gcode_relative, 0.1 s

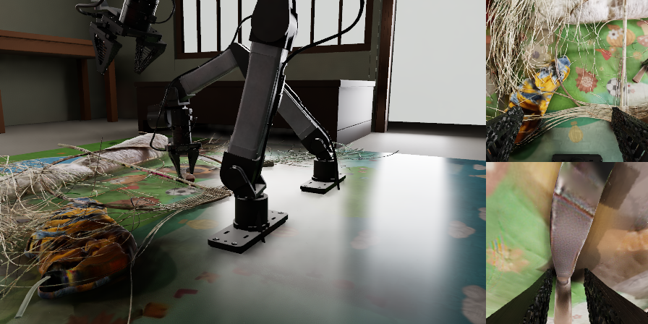R 402 -93 14, -11 5 -99, -62 -79 3, 36. L 273 257 313, 49 -1 -87, 0 -100 1, 94. Camera -342 826 277, 50 -85 -19, -86 -51 0

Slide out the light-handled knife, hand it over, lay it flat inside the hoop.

T1 G91 G1 X-1.7 Y1.8 Z-0.6 A0.3 B0.6 C0.1 S35.2
